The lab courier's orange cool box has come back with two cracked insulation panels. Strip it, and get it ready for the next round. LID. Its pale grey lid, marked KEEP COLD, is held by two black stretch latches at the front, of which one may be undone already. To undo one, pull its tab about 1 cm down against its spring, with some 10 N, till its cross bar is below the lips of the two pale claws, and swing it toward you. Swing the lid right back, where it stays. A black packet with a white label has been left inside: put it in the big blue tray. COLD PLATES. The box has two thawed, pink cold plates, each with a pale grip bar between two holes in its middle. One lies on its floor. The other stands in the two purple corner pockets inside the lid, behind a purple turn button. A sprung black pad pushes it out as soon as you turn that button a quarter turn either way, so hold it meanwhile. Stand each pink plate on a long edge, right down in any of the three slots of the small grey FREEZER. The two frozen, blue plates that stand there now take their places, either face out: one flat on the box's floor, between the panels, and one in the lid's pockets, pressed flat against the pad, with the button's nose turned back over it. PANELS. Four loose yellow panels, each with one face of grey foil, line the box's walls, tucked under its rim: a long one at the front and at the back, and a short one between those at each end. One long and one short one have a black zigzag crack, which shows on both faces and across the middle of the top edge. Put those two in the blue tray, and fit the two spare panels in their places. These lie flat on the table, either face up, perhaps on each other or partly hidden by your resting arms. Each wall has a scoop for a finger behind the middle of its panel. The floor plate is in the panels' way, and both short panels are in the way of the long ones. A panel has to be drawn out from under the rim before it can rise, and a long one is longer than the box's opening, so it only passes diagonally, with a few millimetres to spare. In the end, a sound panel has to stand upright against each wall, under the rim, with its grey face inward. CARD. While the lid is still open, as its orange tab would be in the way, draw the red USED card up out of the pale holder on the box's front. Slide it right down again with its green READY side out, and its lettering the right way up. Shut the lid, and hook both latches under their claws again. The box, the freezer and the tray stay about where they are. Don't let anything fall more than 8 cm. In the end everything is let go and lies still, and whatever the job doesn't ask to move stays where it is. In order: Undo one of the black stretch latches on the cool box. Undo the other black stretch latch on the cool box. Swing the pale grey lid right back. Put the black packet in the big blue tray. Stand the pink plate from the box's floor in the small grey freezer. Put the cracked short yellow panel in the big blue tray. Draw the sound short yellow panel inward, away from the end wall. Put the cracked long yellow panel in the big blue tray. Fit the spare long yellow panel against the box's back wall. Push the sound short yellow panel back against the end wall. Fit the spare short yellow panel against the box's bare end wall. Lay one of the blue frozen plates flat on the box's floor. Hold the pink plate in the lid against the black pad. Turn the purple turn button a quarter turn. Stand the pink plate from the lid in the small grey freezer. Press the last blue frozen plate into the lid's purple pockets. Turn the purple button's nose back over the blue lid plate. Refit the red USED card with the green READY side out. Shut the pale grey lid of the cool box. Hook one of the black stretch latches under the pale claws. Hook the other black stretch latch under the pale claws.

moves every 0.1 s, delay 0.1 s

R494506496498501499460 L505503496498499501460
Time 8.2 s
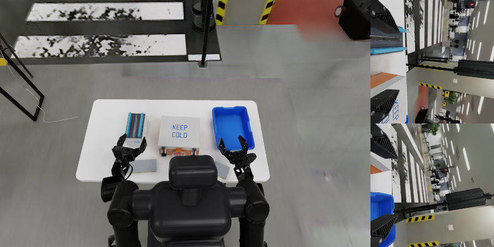C561 R568767389477500597596517523104e575755241 L443774392523515596597491478104e449763247

R488513493496502498460 L510506492496499501460
R474527485492503497460e507488486 L524513482492498502460e491486478
R463537479489504496473e509485484 L532519475489496504473e488481472
R453544473488504496488 L543527469487498504488
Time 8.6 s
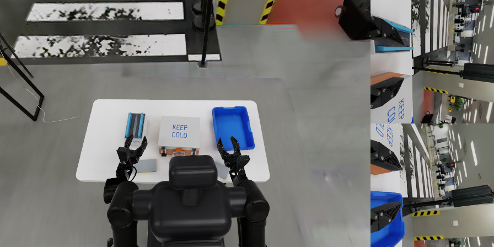C561 R562775385482509598598514516063e575753238 L448778387517524595598493484063e449761243

R452545472487505496495 L543532468487497503495
R452547472486505497500e496494494 L541538470487497502500e496487484
R452545473487505496500e501499499 L540542472487497502500e489491491
R450546472487504495500 L538547473488498503500
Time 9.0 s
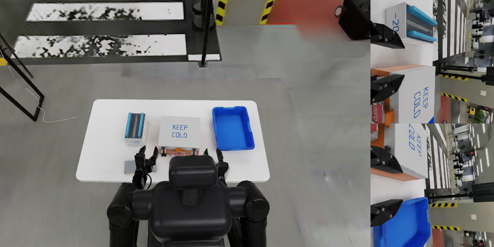C561 R545794374493529596600508505055e571750234 L462792375509542590600496492055e449755235

R450545473487505496500 L536550474489498503500
R457542481488504497500e489512513 L530547484491498502500e506506506
R475523492494501499500e507513514 L517525494496499500500e499506507
R479519497496501498500 L513521500497500501500
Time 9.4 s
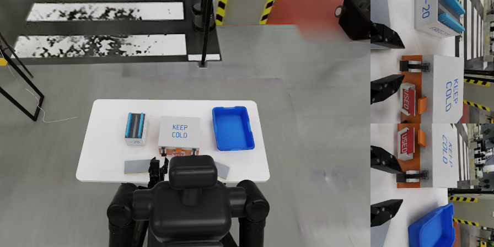C561 R529811365502545589600502497055e566752237 L474811367504555583600499496055e450755235

R485521506496501498500 L509521507497499501500
R488519515e504519525 L508518513
R499508513e510513518 L502507511e492509513
R499501505 L501502503e490504506
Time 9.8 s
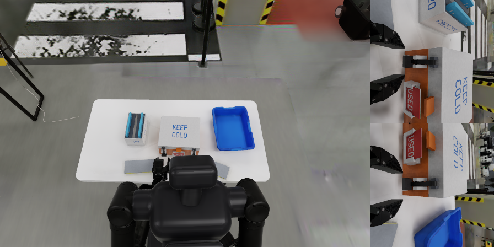C561 R524819368503548587600500496055e566757243 L477818370503558582600500497055e451759239

hold
hold
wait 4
R499503506 L500504506
R498506513499501500500 L500508512
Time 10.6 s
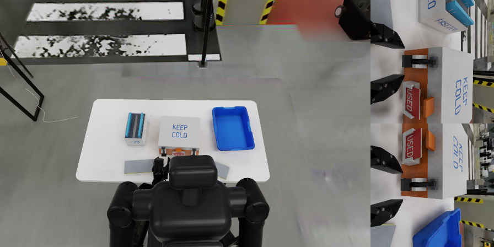C561 R523819369503548588600500497055e568759246 L478819371503557582600500496055e448760242

R499508518e507514523 L499510517500501500500e485511521
R499508520e513515527 L498510519e479512525
R499507518 L498508517
R498506514 L501507514
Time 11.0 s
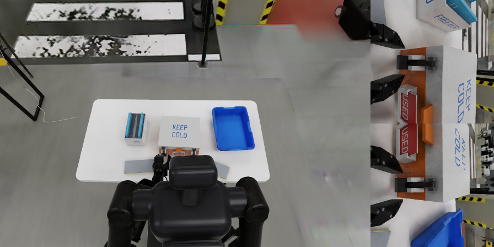C561 R523822375504549587600500495055e569763252 L477823377504558582600500496055e444763248

R500504507500500500460e508505512 L501504507500500500460e492504511
R501500503501500500460e509503508 L501501503500500500460e491501506
R499499501501499500460 L501500501500501501460
R500499500500500500469 L499500501500500500470
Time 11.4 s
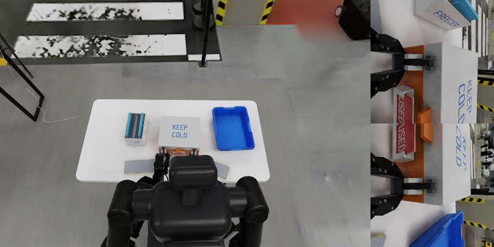C561 R523824378504549587600500496032e571765256 L478824379504558582600500495032e442765252

R500499500500500500469 L499500501500500500470
R500499501500500500469 L499500501500500500469
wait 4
R500505500 L499506500
R500511499 L499512499
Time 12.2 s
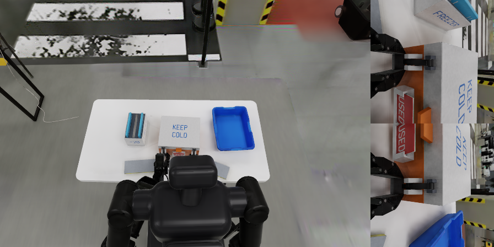C561 R523824378504549587600500496032e572765257 L478825379504557582600500495032e442765252

R500513497497500500490e513504512 L499513497498500501490
R500513495496500500490e518504514 L499511495496500501490e486501508
R500508489493499499490 L499507489492500501490e483500508
R500506483489499499490 L499505484489501501490
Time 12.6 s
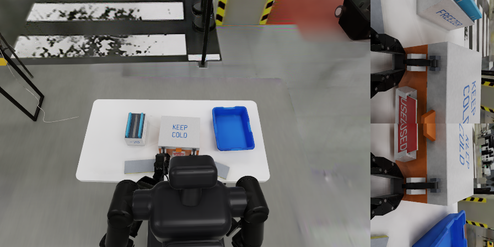C561 R523826377504552586600500495032e576766260 L478826378504560580600499496032e440765254

R499503479487500500490e514499502 L498502480488501501490
R499501477487500500490e516499505 L498501478487500501490
R500492484488499500490 L499494483487500501490
R500486488489499500490 L499486488488500501490e503506515
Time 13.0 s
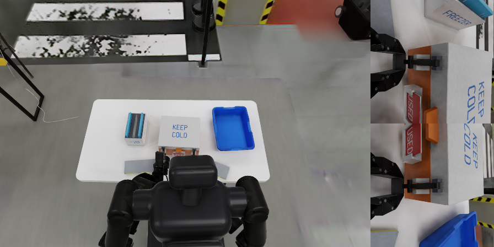C561 R523824371504564577600500495032e579766261 L477825373504571570600500495032e440766255

R500486493491500500490 L499486493491500501490e501506516
R500489495493500500490e505503513 L499488497494501501490
R500493499e509502512 L499494499497500500490
R501496503 L500497501
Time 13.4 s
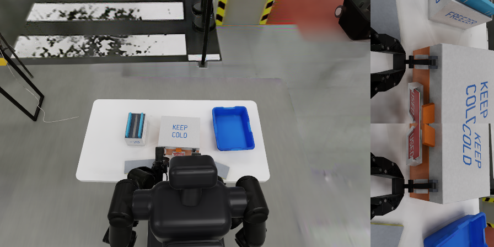C561 R523820368503573568600500495032e579767263 L477820370503579561600500495032e442768261

R501498502
R500498502
R500498502
R501498502
R501499502
R500499502
hold
R500499501501500500521 L499500500500500500522
R500499501500500500521 L499500500500500500522
R500500500500500500518 L500500500500500501519
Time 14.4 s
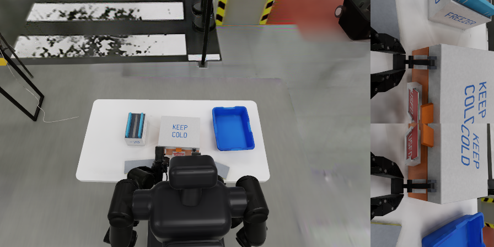C561 R523819369503572569600500496039e580767264 L477820370503579561600500495039e443768261

R500503497499500500507 L500500499500500501507
R500503496 L501500499
R499503497
R500502499
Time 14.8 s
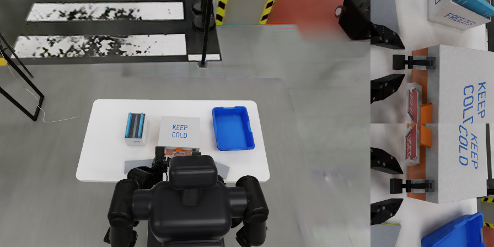C561 R523819369503572569600500496051e580767264 L477819370503579561600500495052e443768261

hold
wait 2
R499491491 L500491493
R499483483 L500482485
R502475484499497500500 L509470484502500499500
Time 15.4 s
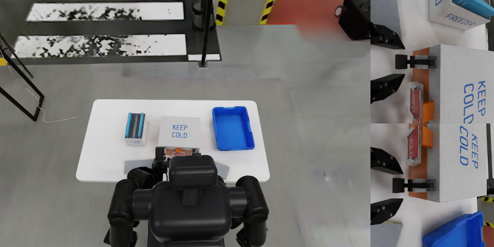C561 R523817366504573569600499495051e581766264 L477817368502579561600501495052e443768260

R507470488499495500500e520496502 L517463484504500499500e498495488
R520466509498491499500e526500520 L537460491509500498500e496497495
R528468525497485498500 L550461498512500499500
R540462540499485497500 L551475505509501498500
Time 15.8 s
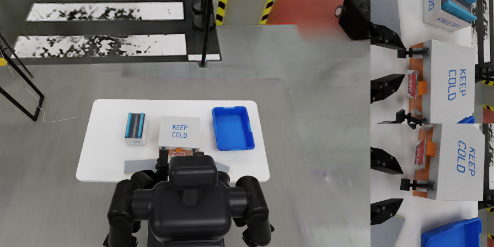C561 R528805364493577563599500512051e588766270 L489800363501572570600502497052e444767257

R541463539497485497500 L541487514507501498500e504508522
R543462542498486497500 L520503518504501500500e494507525
R543464542498485498500e558471573 L509512518
R543465541497485497500e576450571 L501509512
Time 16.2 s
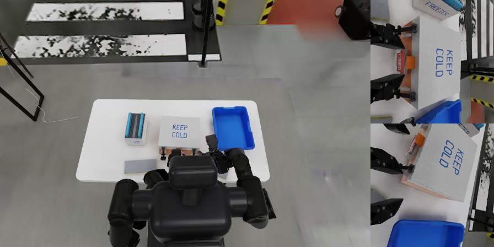C561 R539793375480581554594500535051e595764290 L500799369503567574600500496052e445769262

R543466538496484495500 L500502505
R533471532496485497500 Le489500509
R530473529497488498500 Le486500510
R520481520498492498500
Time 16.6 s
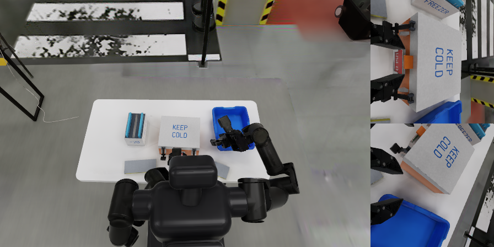C561 R555780389469586541581501558051e618744313 L500800371503567574600500496052e443770265

R515487514500496498500
R505496504
R502498502e505492501 Le492500505
Re503495501 Le492500505
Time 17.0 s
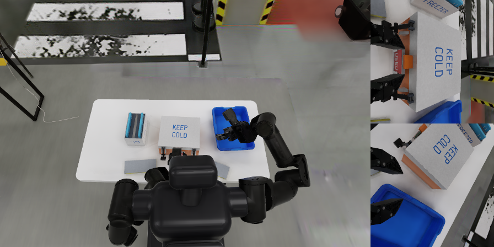C561 R559776392469586540579500561051e623735317 L500800371503567574600500496052e442770266

hold
hold
hold
hold
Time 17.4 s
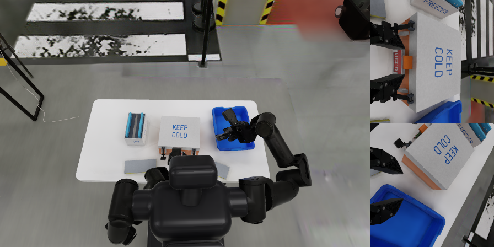C561 R559776392469587540579500561051e624734317 L500800371503567574600500496052e441770267

hold
hold
hold
L501508505
L502515511
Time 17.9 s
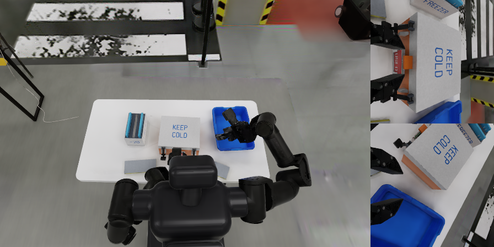C561 R559776392469586540579500561051e624734317 L500801371503567574600500496052e441770268

L501516513
L500513513
L500507508500500500460e494500510
L500502503500500500460e494500507
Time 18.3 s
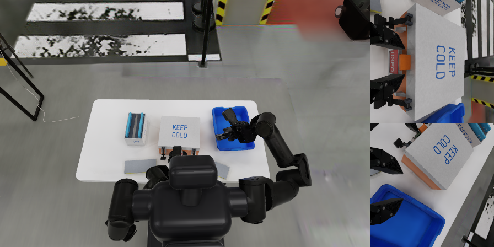C561 R559776392469586540579500561051e624734317 L500806376503567574600500496047e441770271

L500500501500500500460
L499500500500500500468
L499500500500500500468
L499500500500500500467
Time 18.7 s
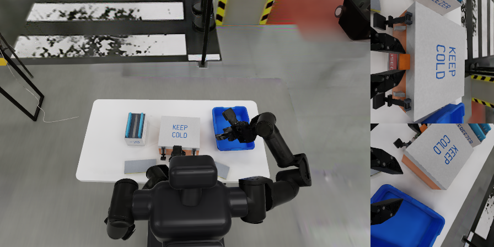C561 R559776392469586540579500561051e624734317 L500807376504567574600500495034e439770272

L499500500
L499500500
L500500500
L500500500
L500493501503500500490
L500486502505500500490
L500475505509500500490
L500469507511500500490
L500463511513500499490
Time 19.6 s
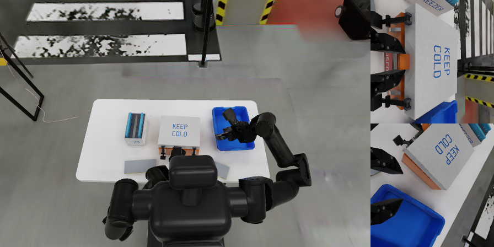C561 R559776392469586540579500561051e624734317 L500799377504559580600500495034e436769272

L500459513513500499490
L501456517512500499490
L501455521512499499490
L501456524511499499490
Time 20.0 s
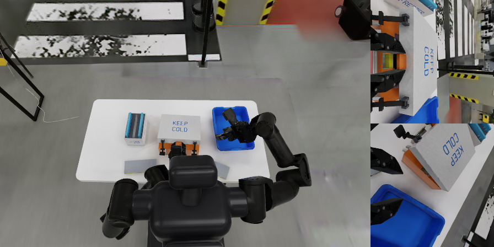C561 R559776392469586540579500561051e624734317 L501786382505547588600500495034e434769274

L501457526510500499490
L501458531508500499490
L501459533506499499490
L501462536504499499490
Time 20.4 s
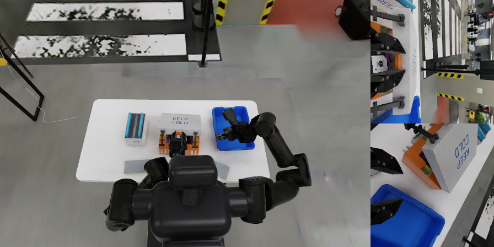C561 R559776392469586540579500561051e624734317 L501769394505537593600500495034e438770285

L501465538503500500490
L501470538e513496546
L501475536500499499490e510492545
L501481529
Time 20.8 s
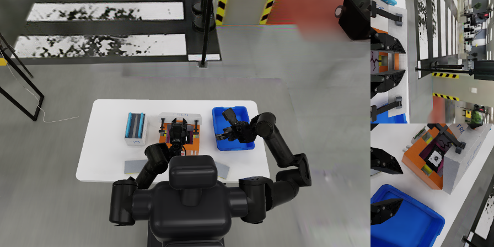C561 R559776392469586540579500561051e624734317 L502759406505536593600500495034e445770299

L501484529498500500490
L501485533496500500490
L501487529497499500490e502484538
L501489529496499500490e497481539
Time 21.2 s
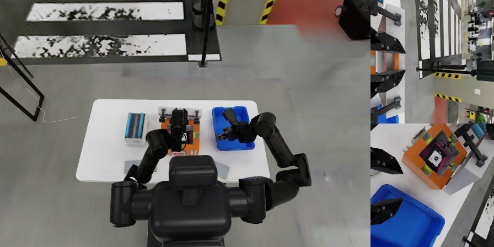C561 R559776392469586540579500561051e624734317 L503753419504541591600499495034e451765315

L501490534494500501490
L501492528495500501490
L501494529494500500490
L501496532493500500490e499472535
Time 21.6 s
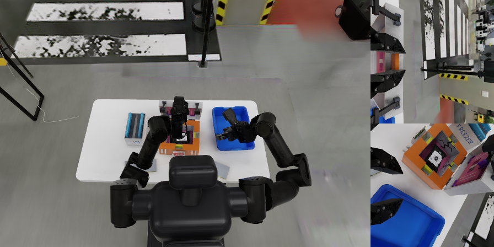C561 R559776392469586540579500561051e624734317 L503751429504548588600500495034e452759327

L500496525494499500490e491474530
L500498521495500501490
L500498521495500501490
L500499518495500501490
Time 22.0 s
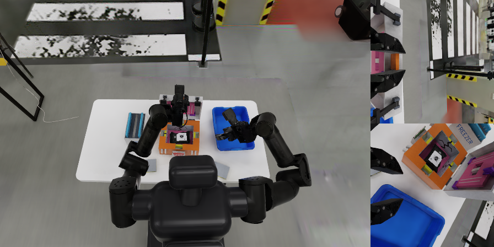C561 R559776392469586540579500561051e624734317 L504751439505556583600500495034e452749337

L500499515495499501490e492478518
L500499512496499500490e488479516
L500499511498500501490
L500498509498500501490
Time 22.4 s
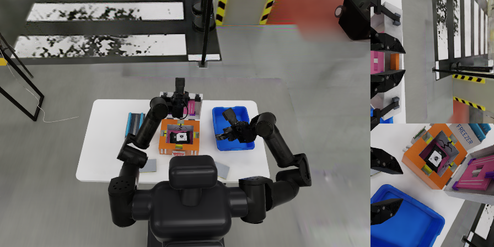C561 R559776392469586540579500561051e624734317 L504752444504562579600500495034e450742344

L500498508
L500498508498500500490e489483510
L500499508498500500490e487480511
L499498506
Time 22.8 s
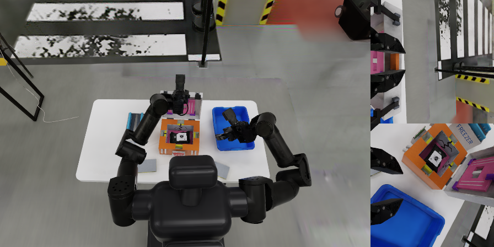C561 R559776392469586540579500561051e624734317 L504752447504565576600499495034e449737347

L499498503
L499497502
L499497502
L499497502
L499497502
L499497502
L499497501
L499498501
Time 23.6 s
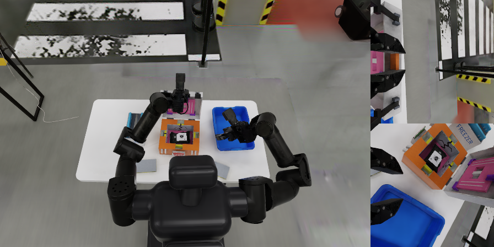C561 R559776392469586540579500561051e624734317 L504752448504565576600500495034e448735348

L499498501
L499498501
L500498501
L500498501
L500498501
L500498501
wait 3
L500498500499500500521
L500498500499500500521
L501501499499500500518
L504513495498501501507
L504510496
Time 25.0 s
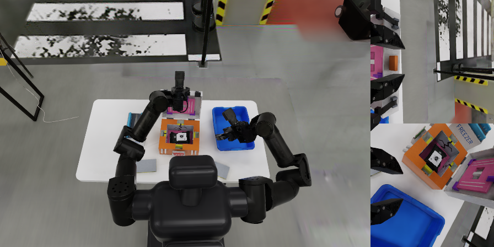C561 R559776392469586540579500561051e624734317 L503751449503564577600500496053e448734349

L503505497
L501503498
L500502499
hold
